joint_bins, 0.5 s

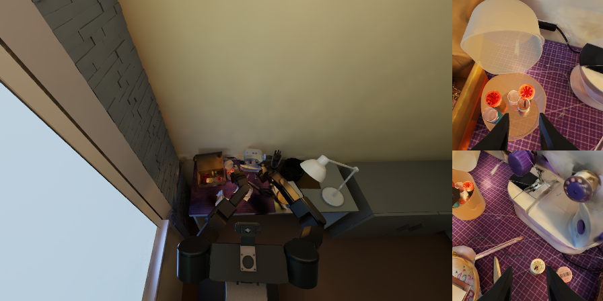R joints -44 30 47 -75 -49 10 42, 590 -132 109, 59 49 -64, 64 -77 1, 31. L joints 39 9 -41 59 11 59 -48, 603 41 79, 74 27 -62, 34 -94 0, 27. Camera -95 61 1216, 63 3 -78, 3 -100 -2

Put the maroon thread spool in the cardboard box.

127 128 129 129 128 130 128 81 134 128 128 111 152 124 153 57
